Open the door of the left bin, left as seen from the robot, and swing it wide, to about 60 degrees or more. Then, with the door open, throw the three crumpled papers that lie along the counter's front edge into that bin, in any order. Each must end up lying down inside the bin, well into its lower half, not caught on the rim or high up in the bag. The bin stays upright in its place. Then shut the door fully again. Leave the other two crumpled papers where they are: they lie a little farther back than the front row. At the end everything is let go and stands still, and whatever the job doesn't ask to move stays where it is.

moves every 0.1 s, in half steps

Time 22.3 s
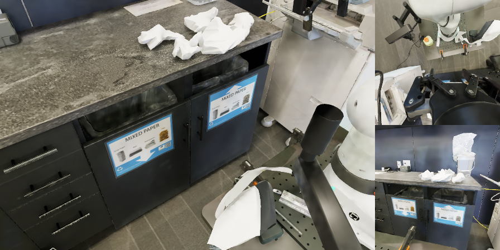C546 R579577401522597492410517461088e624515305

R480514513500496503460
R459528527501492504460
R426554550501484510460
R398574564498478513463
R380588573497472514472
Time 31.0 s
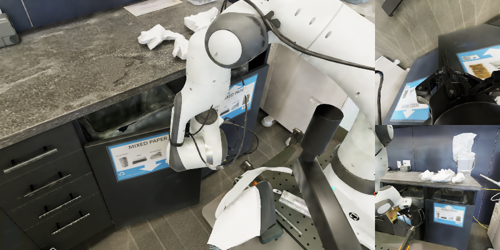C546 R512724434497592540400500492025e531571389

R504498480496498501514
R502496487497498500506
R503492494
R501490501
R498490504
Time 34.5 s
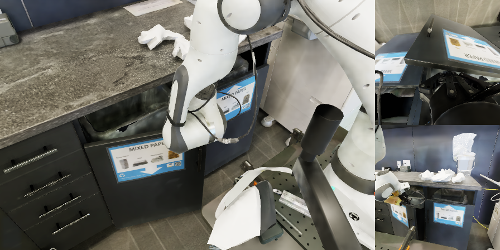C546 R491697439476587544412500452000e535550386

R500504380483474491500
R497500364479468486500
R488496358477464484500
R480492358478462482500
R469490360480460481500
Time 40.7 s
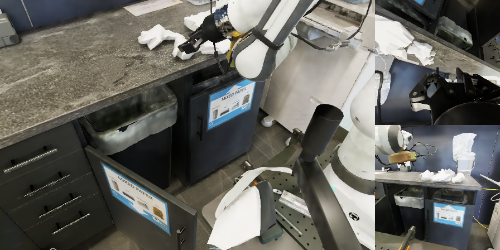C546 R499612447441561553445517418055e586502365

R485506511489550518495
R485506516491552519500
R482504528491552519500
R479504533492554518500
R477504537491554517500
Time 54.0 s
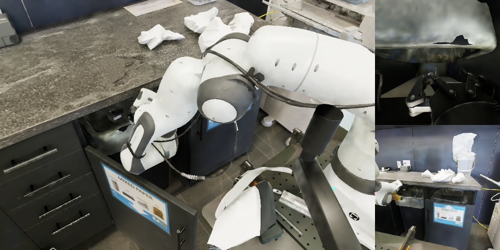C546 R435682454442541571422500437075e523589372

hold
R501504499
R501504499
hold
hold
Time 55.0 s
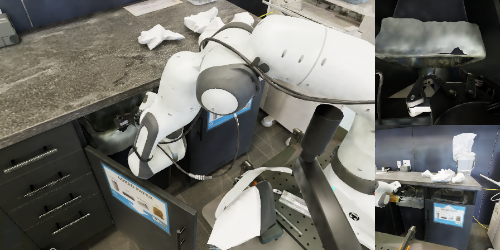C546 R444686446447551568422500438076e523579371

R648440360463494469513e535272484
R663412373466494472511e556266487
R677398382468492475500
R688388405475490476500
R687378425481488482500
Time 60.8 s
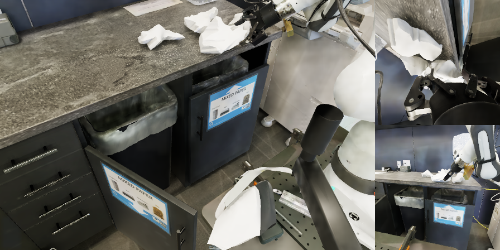C546 R548634501427566519514541410082e606544421

R497506503503500497460
R497506500501498499460
R497504497501498499460
R500504497501498499460
R500502497501498499460
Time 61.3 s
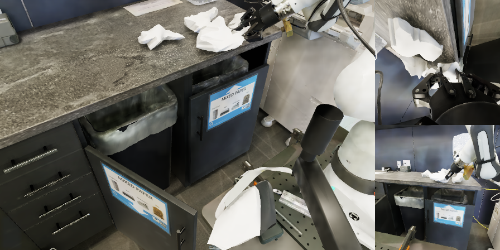C546 R547635501427566519514542410040e606545421

R500502497500500500460
R500502497500500500466
R500500497500500500466
R500500497500500500466
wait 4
R505476490
R511452482500504500490
R525430463500510500490
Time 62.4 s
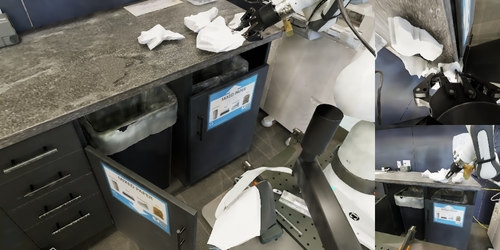C546 R547634500427566519514542411035e606543420

R539414445500518500490
R540420444500520500490e537388419
R537434446500522500490e537400422
R526458460500516500490
R515478469500510500490
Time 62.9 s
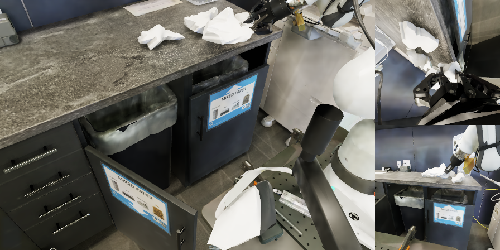C546 R553624493429566525507542410034e611530411

R505486482500506500490
R499488493
R499486499
R500484503503506500490
R501484504503506500490
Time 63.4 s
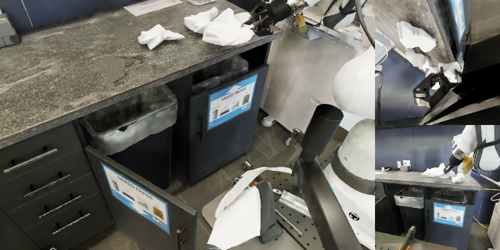C546 R553624491429566525506542409034e611528409

R503488503
R503492500
hold
hold
hold
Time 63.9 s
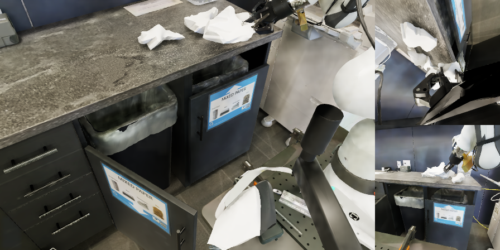C546 R554622491430566528504543410034e611526408

hold
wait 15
R500498503
hold
hold
hold
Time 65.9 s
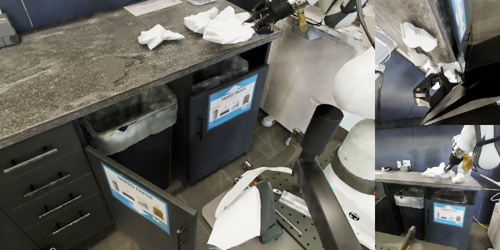C546 R554622492430566528504543410034e612526408

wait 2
R480498478498504504490
R461496457498508507490
R431496417498516510490
R414496381495522510490
R408496348494526505490
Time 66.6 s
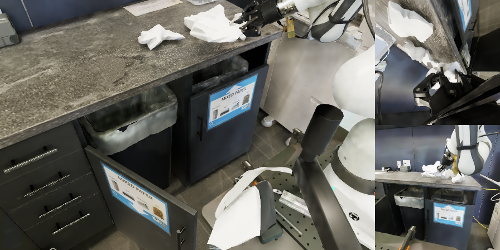C546 R542621488426559531496543410034e611524406

R410498327491528503490
R418504314490528498490
R425508310490526495490
R429512309489524491490
R431508313490524490490
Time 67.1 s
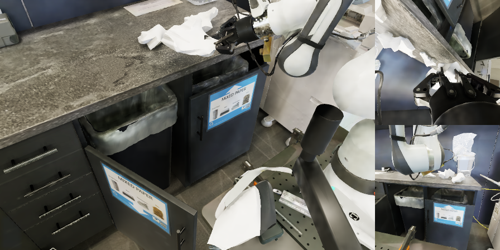C546 R517621459427555540477535409034e600511391

R432506318490522490490
R436504322489520488490
R444512325488520487490
R451516333486520485490
R464538337484522482490
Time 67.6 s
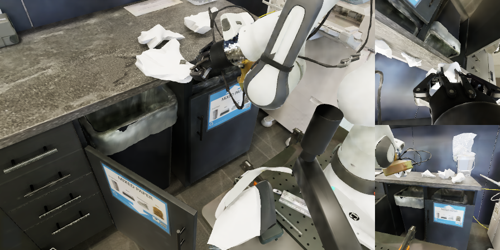C546 R500625427435562543466526410034e584505374

R473558345480526481490
R497592364475530479490
R509620380472534479490
R513654414472534482490
R505674449474534486490
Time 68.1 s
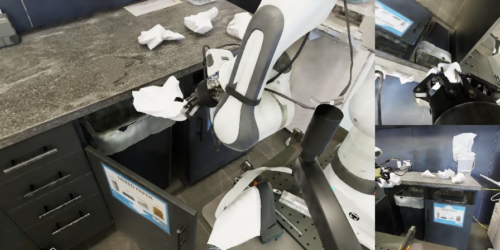C546 R498641402451575543450516415033e569510370

R486684505482532492490
R470690547489530494490e351674622
R453668579499524499490e372666589
R436638592507518505490
R423598599514512512490
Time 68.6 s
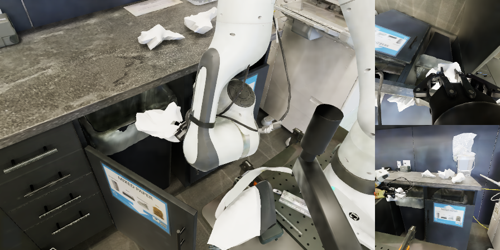C546 R494670410460580546438513423033e548535389

R415572603518508516490
R412552608519506518490e442592502
R412542611520504519490e444584489
R411532610520502519490
R407526605520500519490
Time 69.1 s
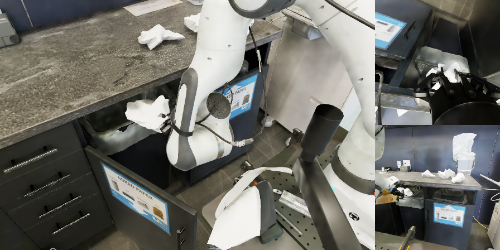C546 R482680429456571555434516427033e539550392

R407524605522500521490
R408522610522500521490e462592489
R409520614523500522490e462596486
R407520611523498522490
R407518603520496522490
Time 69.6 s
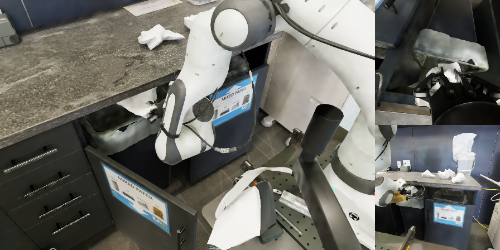C546 R467683452450557565431519430033e534566392

R409518598519496521490
R425514581515498516490e481592482
R437512561512498513490e481576477
R452506531510496510490
R463504510504494507490
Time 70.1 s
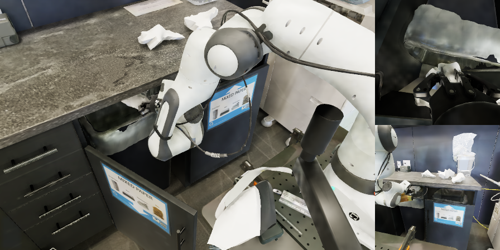C546 R458685465446547570429520432033e532579391

R473502500501496504490
R480500499
R486498499500496503540
R489498500500496503540
R490500498499496501540
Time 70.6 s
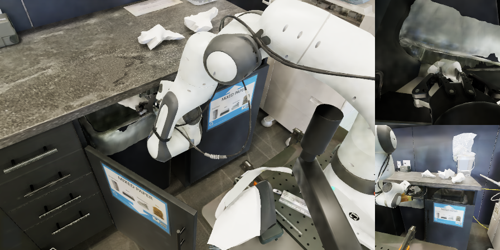C546 R456685465445545570429519432045e531581390

R493502498499498501534
R496502498499498501526
R497500497499500501517
R500502497500500500508
R501500499
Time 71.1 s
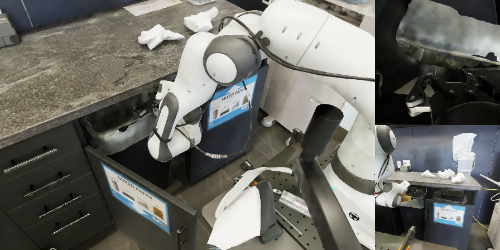C546 R455685465444546569430518431076e531581390

hold
hold
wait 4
R516496477492504500500
R533494453483506499500
R564486410468510497500
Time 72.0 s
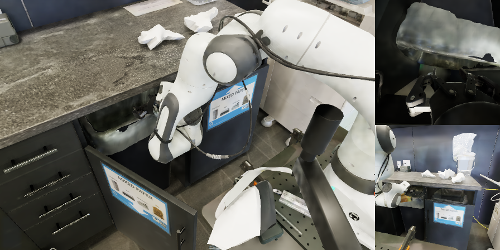C546 R456687462444548568429516431076e531579390

R590472376456516497500e510352485
R621444366452516493513e526314484
R642422365454516488513
R663398384458512484511
R676386399463508480500
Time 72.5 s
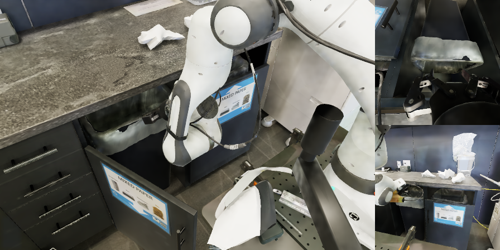C546 R472680444450563560424502435089e534557388

R684374431470508482500
R684368455475510482500
R673364487485516490500e623318459
R662364510490520495500e621342454
R652366531497524500500
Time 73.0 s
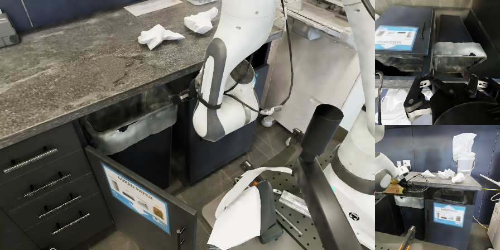C546 R501659444461570559417502444089e551529385

R643372545500526503500
R635376555503528506500
R632378563505530506500
R627384573505532506500
R623388583505532506500
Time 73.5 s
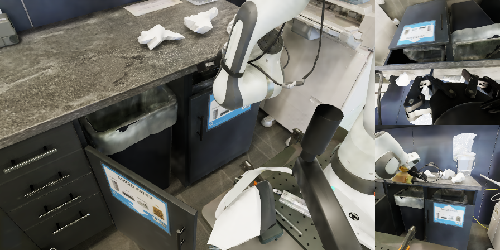C546 R524638460471566570408501461089e566514380

R612400598507532505500
R605410610508530503500
R591424628511530500500
R579436645510530499500
R569446654511528498500
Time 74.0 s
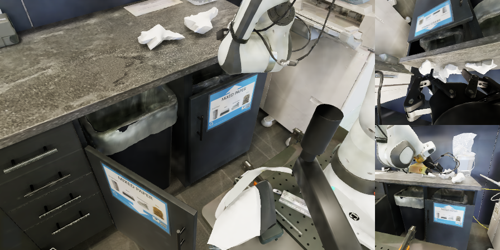C546 R543624483485560579401499483089e575510380

R562454661511528498500
R555466651510526496500
R547476636509524495500
R533486606507516496500
R521492579504512496500
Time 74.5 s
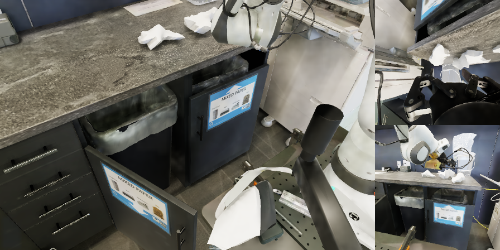C546 R553616507498555583400498499089e572514386

R512500546502506496500
R508502526
R502502511
R504502504
R504500502
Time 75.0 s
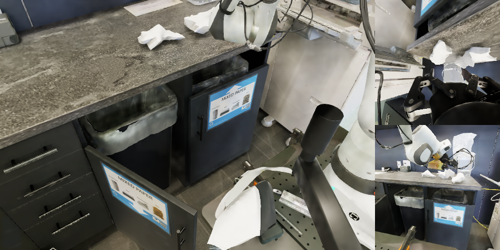C546 R553617511500554584400498501089e570516388

R504500502
hold
hold
hold
hold
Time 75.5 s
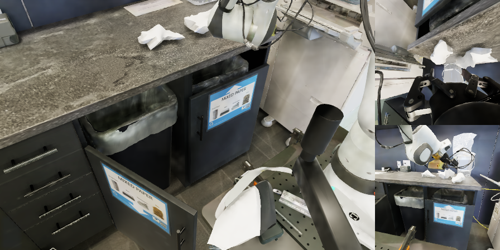C546 R554617512501555584400500501089e570516388

hold
hold
hold
hold
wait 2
R498514521500508500500
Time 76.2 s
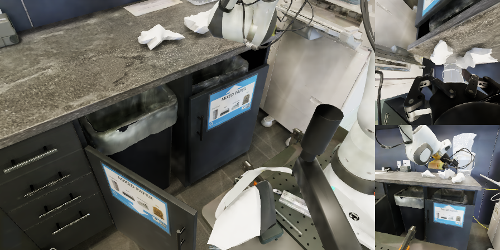C546 R554617512501555584400500501089e571516388

R498532542497516500500
R495556565496522498500
R491574582497522497500
R491582582500518497500
R496584578504514496500
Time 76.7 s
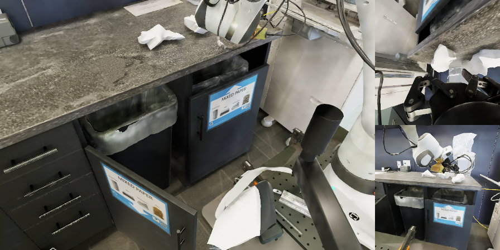C546 R554627520509560580401498513089e561526394

R502582569506508495500
R505580561506506495500
R507566551506504497500
R505552544506504500500
R503530533507502502500
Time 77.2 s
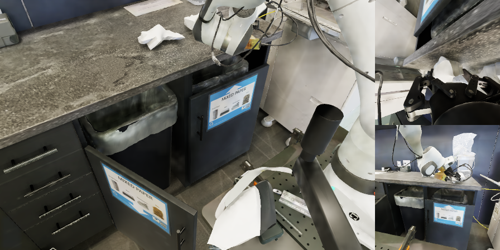C546 R555641528514560579401501516089e555539401

R498512524507500502500
R495502515506500503500
R495496513507500502500
R495496510507500502460
R495496507506500500460
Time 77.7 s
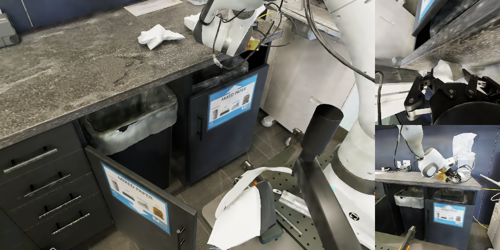C546 R555642530513559580401501515083e555541403

R500498506504502502460
R501500504503502500460
R500500503503500500460
R501500501501500499460
hold
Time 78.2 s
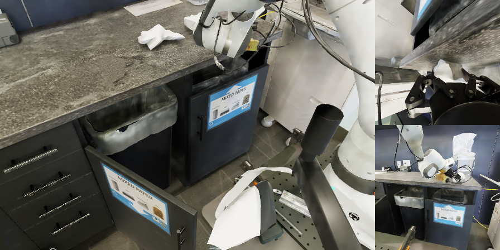C546 R554642530513558581401500516080e555542403

hold
hold
hold
R505476490
R509450481500498500490
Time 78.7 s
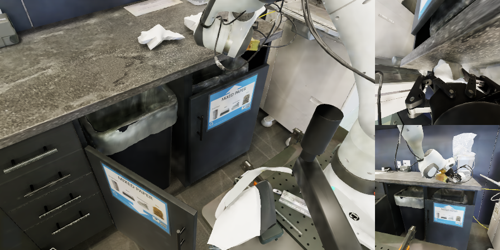C546 R555641531513557581401500516080e556541403

R520432460499490501490
R531420436497480500490
R535432426494480503490
R535446424493482504490
R521462434493488504490
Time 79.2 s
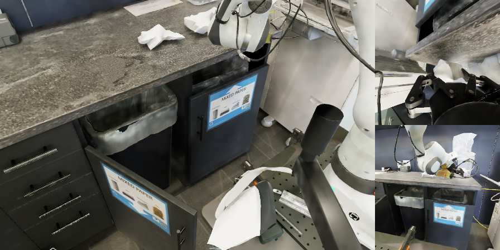C546 R561631527507556583400501508080e565531402

R505476446494492503490
R494486459494494503490
R491492467497496503490
R495492474
R498492477
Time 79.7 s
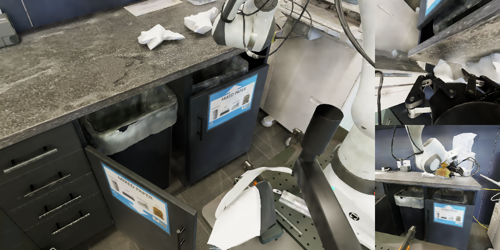C546 R561630523505557582400501506080e569527400

R501490483
R502490487
R502494493
hold
hold
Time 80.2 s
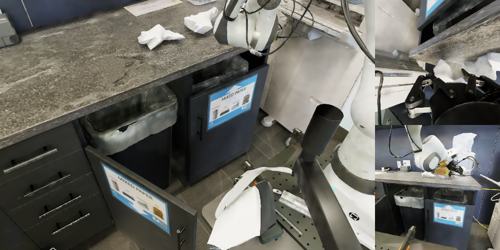C546 R561628521504557582400500505080e571524399

R498504504
R498504504
R498504504
R498504504
R500504506
R500504506
R498504504
R498504504
R498504504
R498504504
R500502506
R498500507
R500498506
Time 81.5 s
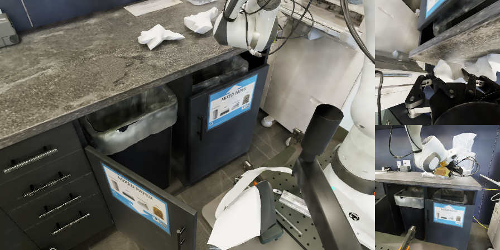C546 R561629521504557582400500505080e570525399

R500498503
hold
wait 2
R501500472497494500490
R498498442497488500490
R493496389494476500490
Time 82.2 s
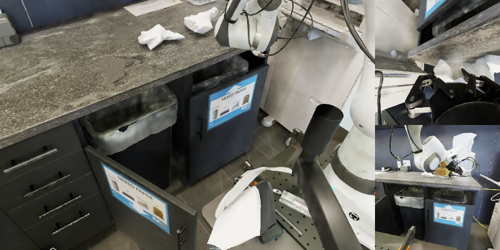C546 R560630519501558582400501501080e572523398

R489488341494468500490
R479480307492462500490
R468472289487460501490
R452468286484460501490
R439464290483462499490
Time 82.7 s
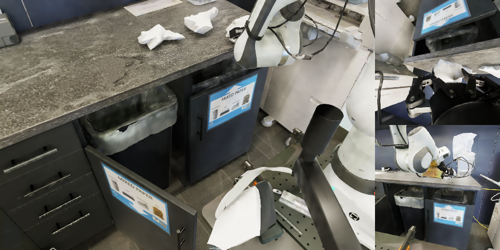C546 R554631494485562577402501480080e580514391

R423466299483464497490
R412472308479464495490
R404480317479464492490
R403484325479464489490
R407496332483466488490
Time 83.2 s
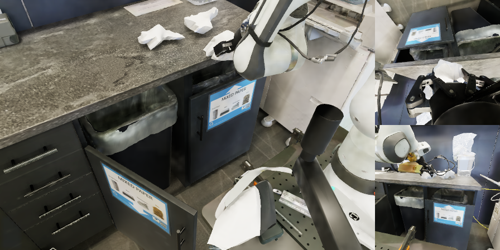C546 R532630460469573561410498457080e584504371

R409506337486466488490
R411520342489468488490
R415534350491470487490
R416548357493472487490
R417560364495472488490
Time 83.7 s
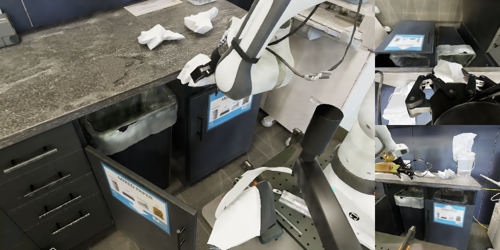C546 R514634434463579549419498442079e582503362

R417582378496478490490
R415596393497482491490
R414620425500492492490
R413642447502500493490
R412652494507506496490
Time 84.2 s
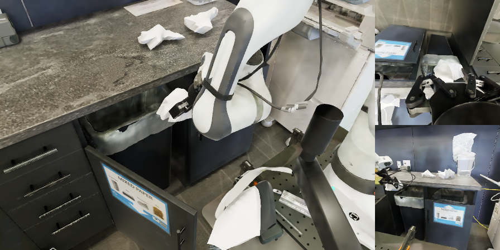C546 R495653411461583540425496434079e561513369

R411658531513508499490
R418638570518510505490
R421618595522508509490
R421586609526504514490
R419564616529502517490
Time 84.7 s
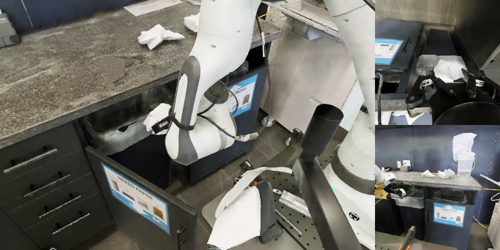C546 R481675422460578548422499437079e540538381

R418542617532500520490e445620526
R416530619532500522490e451616518
R416520616533500524490
R412514611534500525490
R410510608536500527490
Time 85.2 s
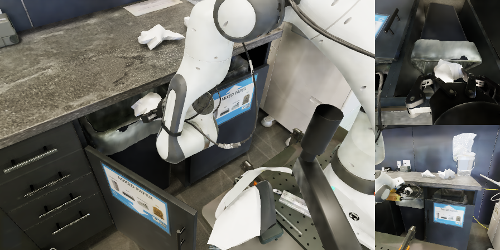C546 R468681445452564560422500437079e533558387

R410508608537500528490
R412506606537498528490e469638488
R416504600534498528490e475642482
R429500577530498524490
R439498551525496521490
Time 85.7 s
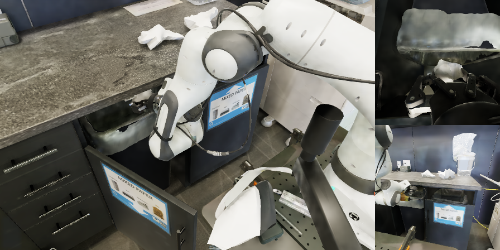C546 R456682463445547569421500438079e529576387

R455496525519496515490
R471494510512498510490
R482492501510498507490
R489490497507498505490
R493488495507498505514
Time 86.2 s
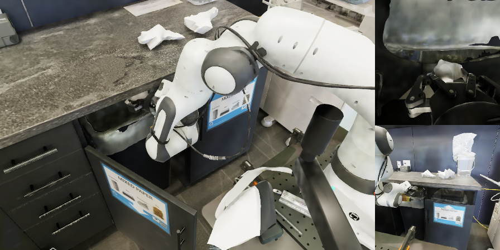C546 R451683467443540571422500437079e529585387

R495490494506498503510
R497494494504500502510
R499498496501500501505
hold
hold
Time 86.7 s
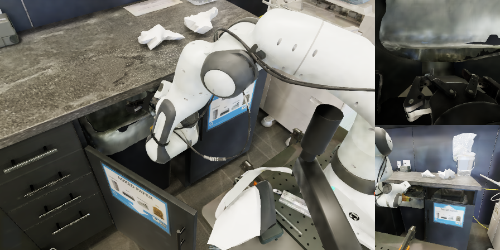C546 R450682466441538572423500437089e529585386

hold
hold
hold
hold
hold
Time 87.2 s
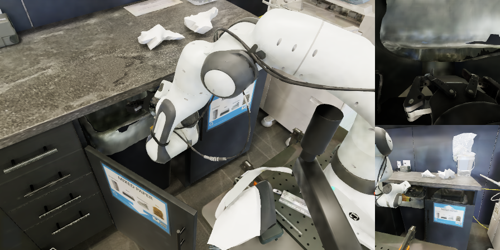C546 R451682466441538572423500437089e529585386

R518500475493500495500
R536502450488500490500
R564502405475498479500e488386470
R589498366464498470500e493342460
R605484337458494463500
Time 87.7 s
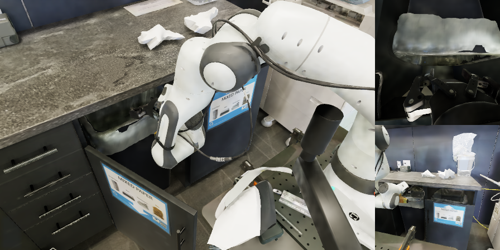C546 R456684456444547568423500436089e528577383

R617472323453492459500
R616454313452486454500
R611440307452478454500
R585436301456468453460
R563438297461458452460e579304429
